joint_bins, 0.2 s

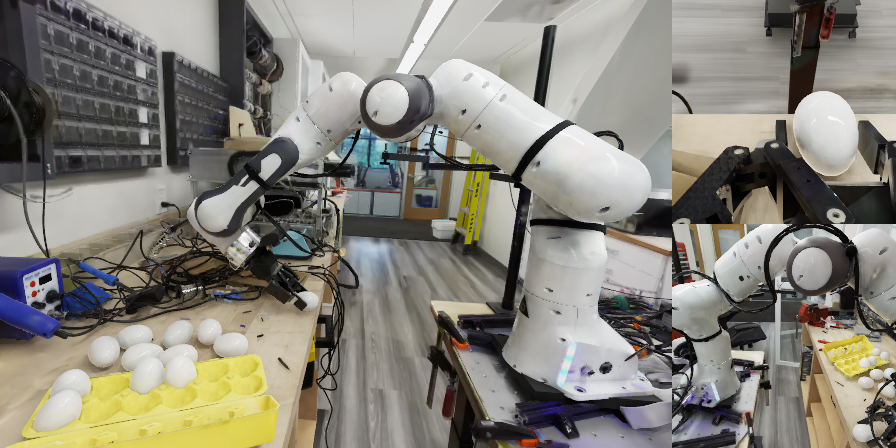R joints -17 56 1 -76 -12 84 -11, 471 -189 24, -77 1 -64, 1 100 0, 55. Camera 368 566 383, 5 -98 -21, -100 -6 5

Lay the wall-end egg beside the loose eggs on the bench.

128 125 128 126 128 127 128 159
